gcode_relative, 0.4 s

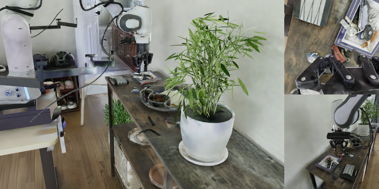R 609 21 85, -1 0 -100, 92 39 -1, 47. Camera 120 -1325 553, 31 86 -39, 94 -34 1

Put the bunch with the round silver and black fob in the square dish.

G91 G1 X-30.2 Y-40.3 Z-0.4 A-0.1 B0.3 C-10.4 S46.3
